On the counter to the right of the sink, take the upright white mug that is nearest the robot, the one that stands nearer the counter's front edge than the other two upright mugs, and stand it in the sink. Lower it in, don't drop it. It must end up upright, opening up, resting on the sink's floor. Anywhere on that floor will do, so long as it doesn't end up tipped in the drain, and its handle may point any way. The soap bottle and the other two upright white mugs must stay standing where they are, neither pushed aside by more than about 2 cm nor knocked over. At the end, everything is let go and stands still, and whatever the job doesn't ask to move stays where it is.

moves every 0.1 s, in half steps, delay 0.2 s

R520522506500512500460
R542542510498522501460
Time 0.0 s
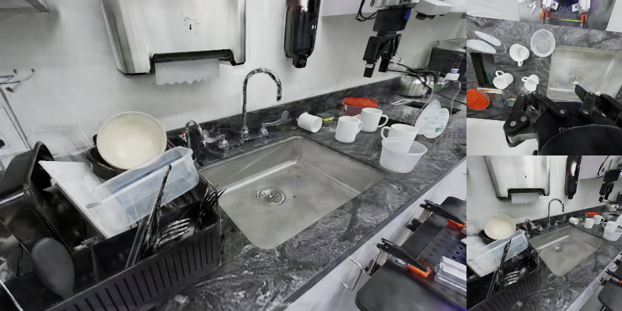C529 R607534418501600503420502440083e661453311

R543542511500522500460
R553552515500526500468
R558558517501528502477
R561560518503528501486
R566566520502530499494
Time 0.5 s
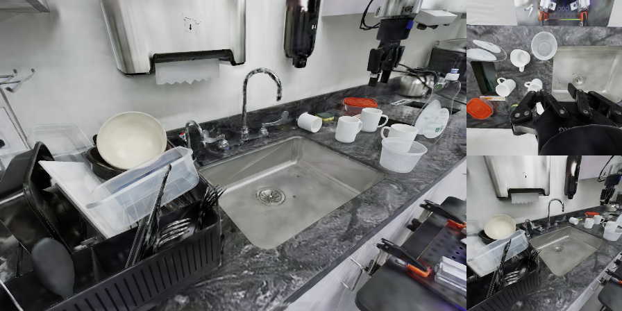C529 R613542420501600501414501450046e661453312

R570568519502530499500
R567564518502530499500
R568566519502530499500
R568568519502530499500
R566566518501528497500
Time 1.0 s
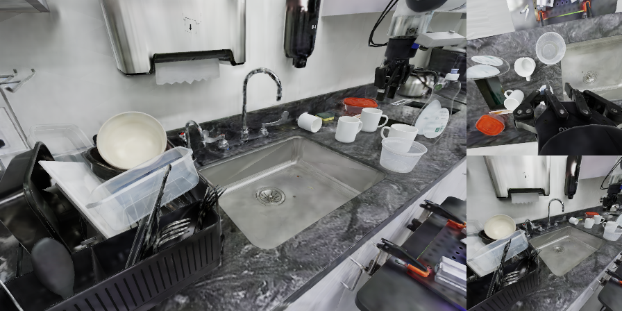C529 R625554423499600500406499465040e660453314

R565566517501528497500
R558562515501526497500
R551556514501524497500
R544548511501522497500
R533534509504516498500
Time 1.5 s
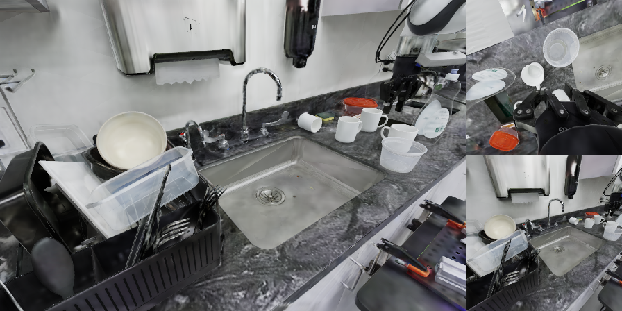C529 R635566425499600499402499480040e659453318

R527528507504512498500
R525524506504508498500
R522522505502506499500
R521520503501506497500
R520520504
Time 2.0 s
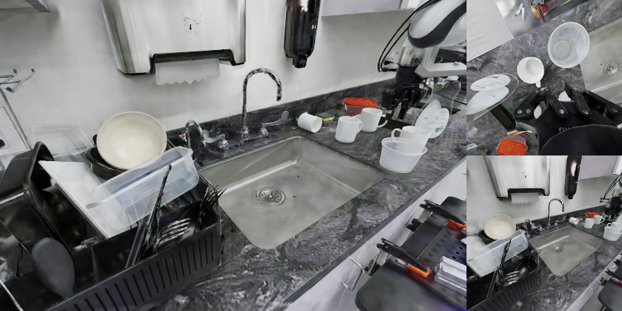C529 R639571426499600499401499486040e658453321

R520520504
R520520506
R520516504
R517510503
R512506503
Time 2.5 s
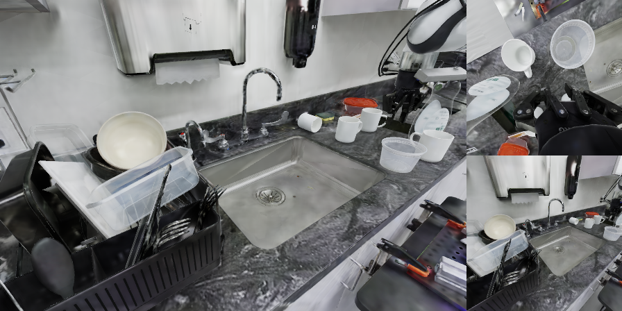C529 R641574426499600499401499487040e658453323

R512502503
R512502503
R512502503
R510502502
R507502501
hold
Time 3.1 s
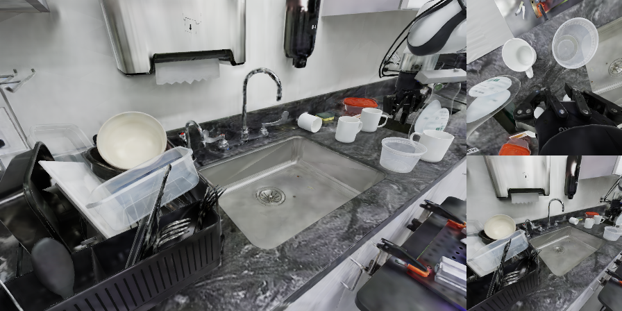C529 R642575427500600499401500488040e658453323

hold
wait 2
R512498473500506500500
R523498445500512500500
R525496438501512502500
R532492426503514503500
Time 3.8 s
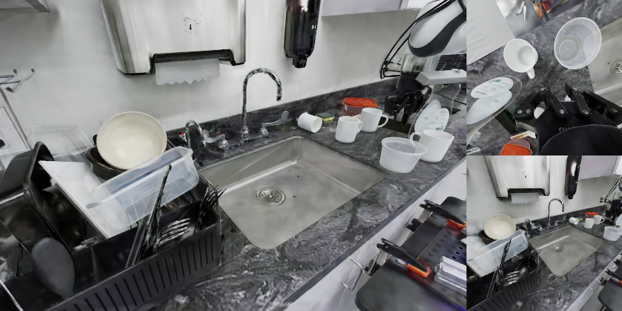C529 R644576425501600499401501490040e659453321

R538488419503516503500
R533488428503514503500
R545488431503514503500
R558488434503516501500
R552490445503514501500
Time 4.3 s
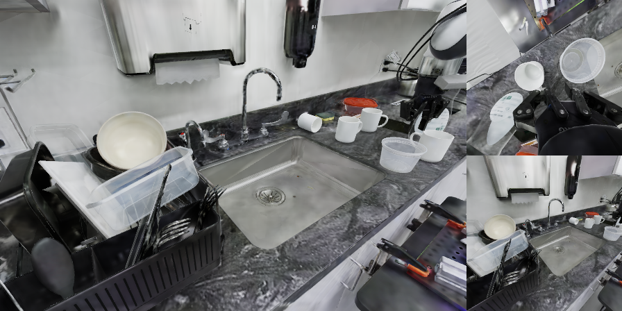C529 R652576413501600499400501498040e662453311

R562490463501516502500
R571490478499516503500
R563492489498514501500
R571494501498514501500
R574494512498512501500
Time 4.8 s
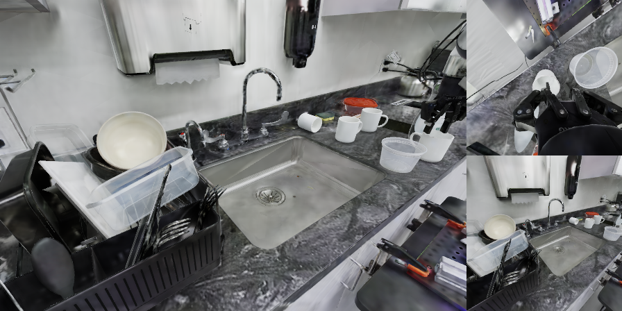C529 R664576408500600501400500508040e664455302

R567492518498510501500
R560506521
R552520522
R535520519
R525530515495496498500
